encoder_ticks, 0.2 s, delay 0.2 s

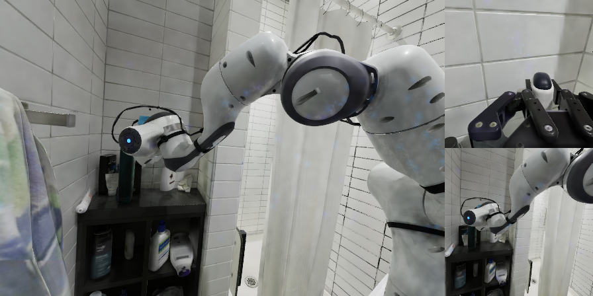R joints 67 44 -41 -85 -72 125 -61, 752 305 512, 83 -55 -9, -55 -83 0, 33. Camera -23 520 583, 84 -54 -7, -53 -84 10
2807,2545,1586,1084,1225,3470,1359,33

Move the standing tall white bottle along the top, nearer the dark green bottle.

2770,2600,1603,1148,1256,3462,1338,0
